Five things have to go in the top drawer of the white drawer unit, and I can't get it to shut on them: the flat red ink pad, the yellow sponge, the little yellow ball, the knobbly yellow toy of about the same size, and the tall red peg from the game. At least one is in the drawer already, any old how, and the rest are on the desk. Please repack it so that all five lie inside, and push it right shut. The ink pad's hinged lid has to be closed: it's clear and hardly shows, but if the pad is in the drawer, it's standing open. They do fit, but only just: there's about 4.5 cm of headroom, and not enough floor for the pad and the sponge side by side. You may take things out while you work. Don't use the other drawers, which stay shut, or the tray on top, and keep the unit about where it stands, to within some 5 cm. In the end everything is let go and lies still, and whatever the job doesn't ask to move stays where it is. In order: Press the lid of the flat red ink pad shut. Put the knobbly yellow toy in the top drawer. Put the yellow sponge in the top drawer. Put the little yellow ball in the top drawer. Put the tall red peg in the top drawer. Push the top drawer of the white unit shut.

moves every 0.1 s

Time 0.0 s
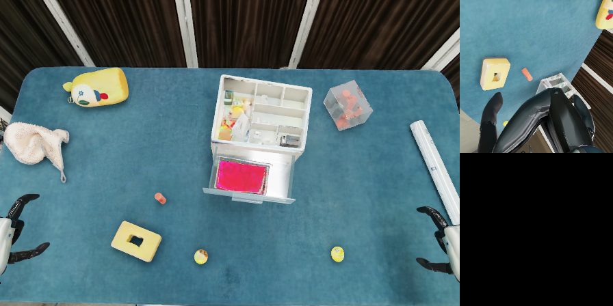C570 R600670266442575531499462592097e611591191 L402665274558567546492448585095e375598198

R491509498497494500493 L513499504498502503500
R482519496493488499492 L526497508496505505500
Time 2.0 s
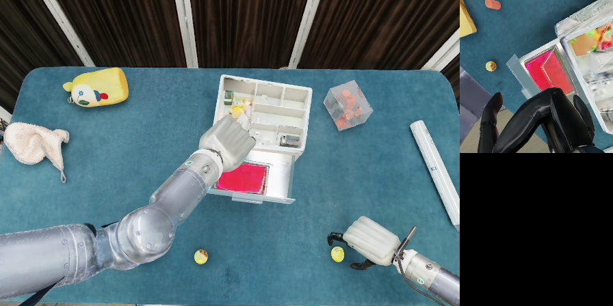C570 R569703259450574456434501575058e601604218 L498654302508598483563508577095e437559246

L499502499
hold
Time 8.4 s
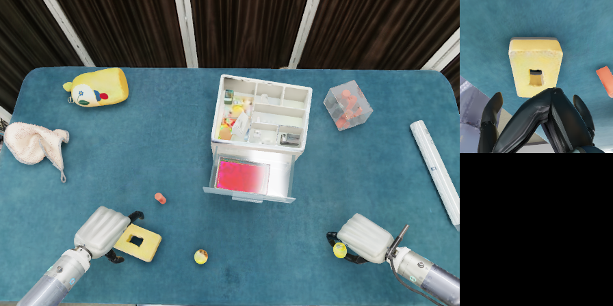C570 R568705262456580458431500573025e601605219 L439699269547586482537499593095e378605207

R480455541516490482490
R479454545518488479490
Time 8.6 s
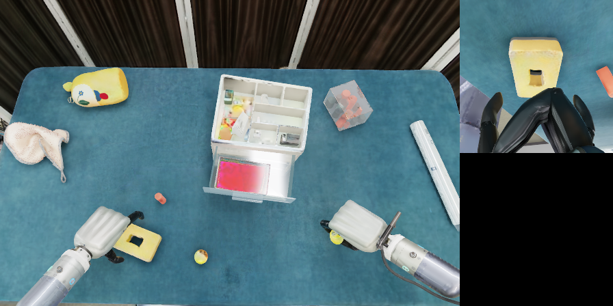C570 R563694272475592468424502565025e600590222 L439699269547586482537499593095e378605207

R477452548519487478490
R477452547518488477490
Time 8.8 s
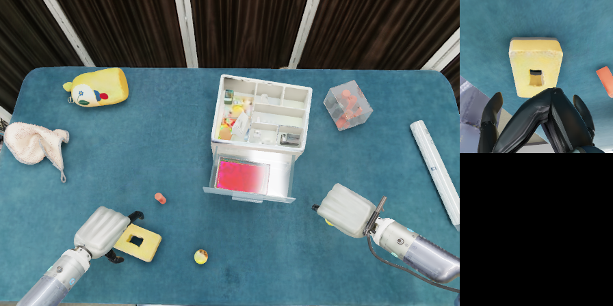C570 R560687279489597477420505560026e599582224 L438699269547586482537499593095e378605207

R476454546519488477490
R474455544519487478490
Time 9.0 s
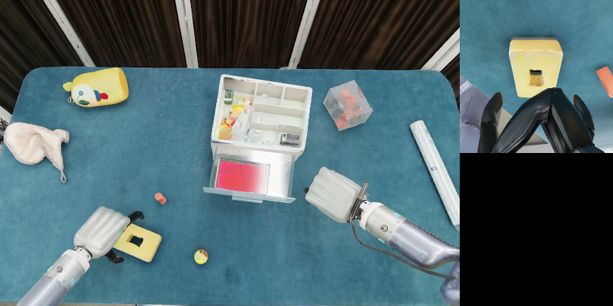C570 R554675291513599496415513551026e596574225 L438699269547586482537499593095e378605207

R469466536517488480490
R476482520510493488490
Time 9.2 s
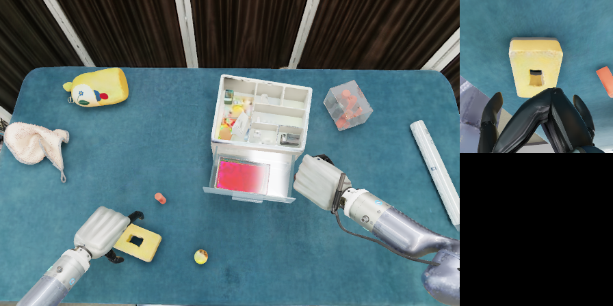C570 R549668298527596510413519546026e593572227 L438699269547586482537499593095e378605207

R470488516509494489490
R466490520514491483490
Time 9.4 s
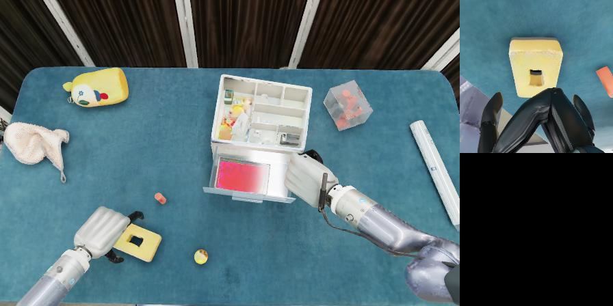C570 R544666303537591521413526542026e589571231 L438699269547586482537499593095e378605207

R454493517514491485490
R467509511509494488490
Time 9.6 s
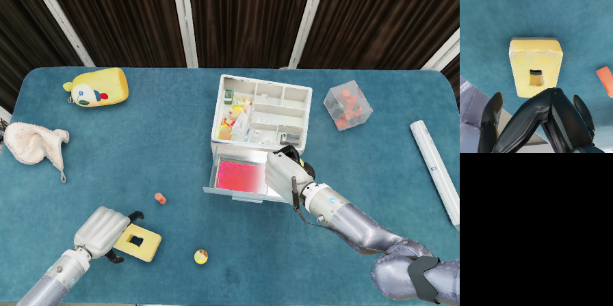C570 R535665306544584532413531539026e580571238 L438699269547586482537499593095e378605207

R477518510506496492490
R491523507503498496490
